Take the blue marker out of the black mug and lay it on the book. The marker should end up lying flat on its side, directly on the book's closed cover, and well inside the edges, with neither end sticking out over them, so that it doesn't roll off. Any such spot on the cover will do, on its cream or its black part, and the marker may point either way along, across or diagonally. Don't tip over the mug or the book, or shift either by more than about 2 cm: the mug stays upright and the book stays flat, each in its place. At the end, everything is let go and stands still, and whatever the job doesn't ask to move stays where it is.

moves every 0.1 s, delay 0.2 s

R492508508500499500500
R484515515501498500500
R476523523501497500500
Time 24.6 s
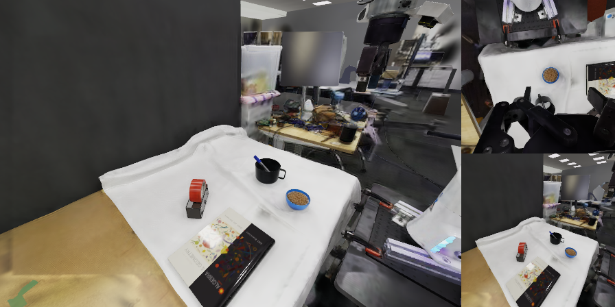C531 R596533374500600491422495437088e685476301

R471529528501495500500
R469531530501495499500
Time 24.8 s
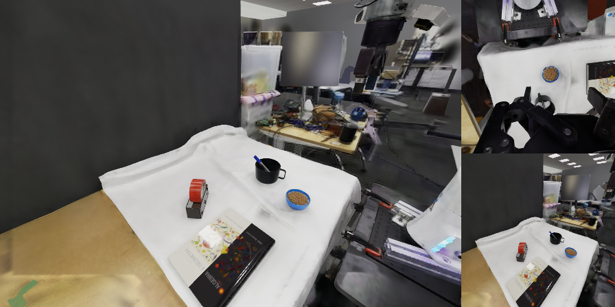C531 R594534376500600492422495437088e684476302

R468531532501495499500
R468531532501495499500
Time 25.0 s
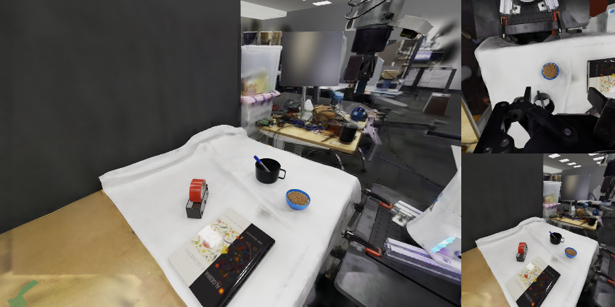C531 R591538379499600492424495436088e681474305

R469529532502494499500
R469527533502494499500
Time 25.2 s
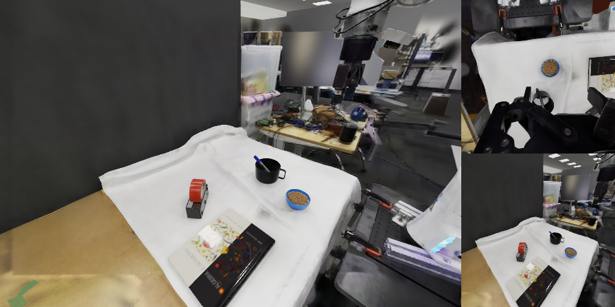C531 R586544383500600492425494434088e677471309

R468525534502494499500
R468525534502494500500
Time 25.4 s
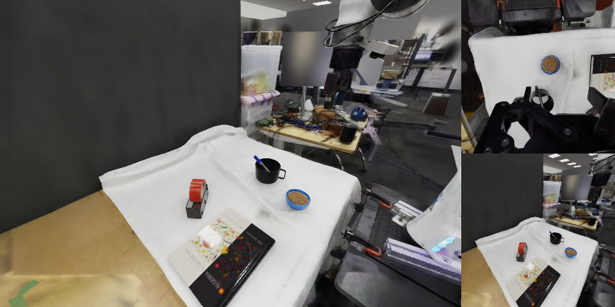C531 R582549387500600493426495433088e673469313

R467526535502494500500
R467527535502495499500
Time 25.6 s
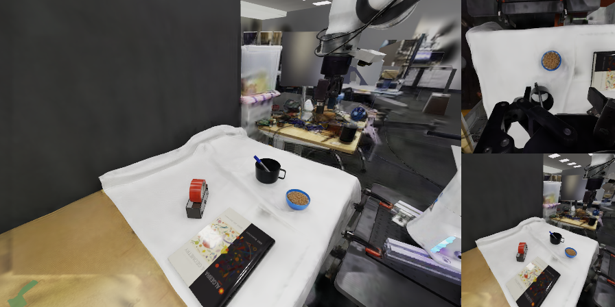C531 R578553391500600493428495431088e668468317

R467527535502495499500
R467527535501495499500
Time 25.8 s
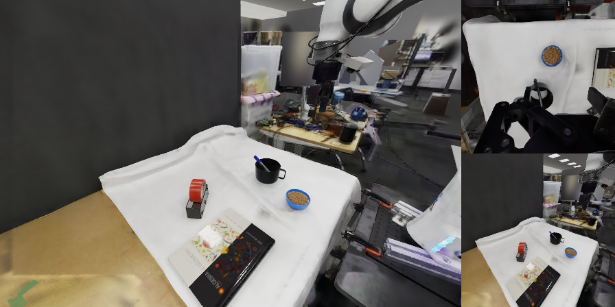C531 R574557395500600494429495430088e663467321

R467528536501494499500
R467528536502494499500
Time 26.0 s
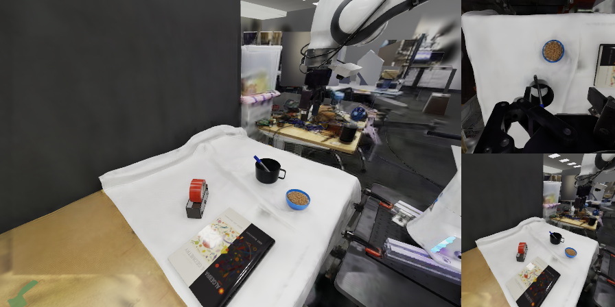C531 R570562399500600494430496428088e658467325

R467529536502494500500
R467529536502495500500
